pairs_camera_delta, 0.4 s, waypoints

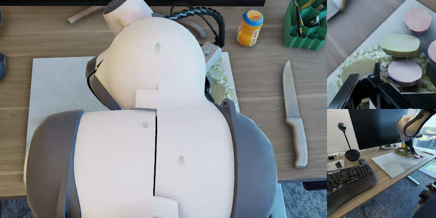R 90 8 952, 51 60 61, -60 76 -24, 71. Camera 861, 6 -54 -84

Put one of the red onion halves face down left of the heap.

position x=-1 y=+0 z=+0 rotation rx=+0.5 ry=+0.0 rz=+0.4 grip=-55
